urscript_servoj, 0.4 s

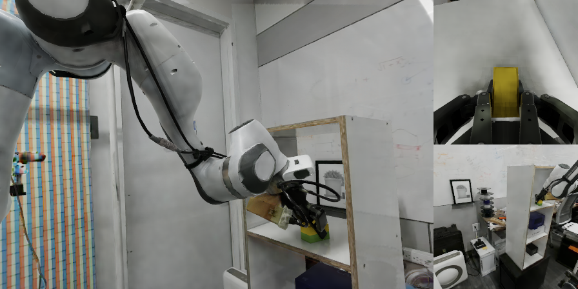R joints -12 17 -2 -126 -23 180 24, 681 -130 21, 57 -14 -81, -25 -97 0, 33. Camera 141 -457 240, 59 81 4, 81 -58 -6
servoj([-0.2098, 0.2905, -0.0285, -2.1942, -0.4055, 3.1335, 0.4104])
rq_move(158)

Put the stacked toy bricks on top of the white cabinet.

servoj([-0.2074, 0.2632, -0.0261, -2.2011, -0.4038, 3.1080, 0.4067])
rq_move(255)
